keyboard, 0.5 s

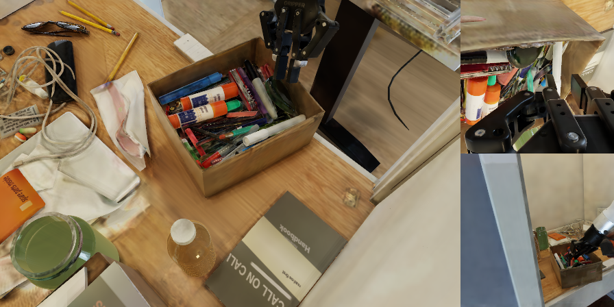R 89 430 358, -12 77 -63, 65 -42 -64, 23. Camera 572, 0 89 45, 100 0 0

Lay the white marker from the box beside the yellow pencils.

> d1 x1
